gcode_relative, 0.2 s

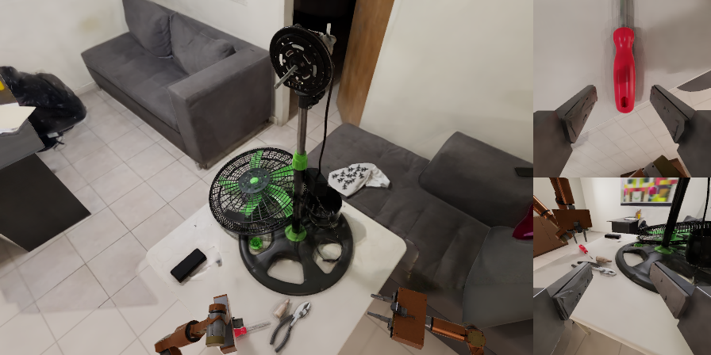R 598 -272 177, 30 93 -21, 95 -30 1, 50. L 501 206 66, 0 0 -100, -94 -33 0, 46. Base. Head 0 60. Camera 297 36 1187, 63 7 -78, 9 -100 -2

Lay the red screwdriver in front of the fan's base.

T1 G91 G1 X0.0 Y0.0 Z0.0 A0.0 B0.0 C0.0 S50.7
T2 G91 G1 X-1.5 Y2.5 Z-1.0 A0.3 B0.2 C-0.2 S46.3
M100 (base) 0.0 0.0 0.1
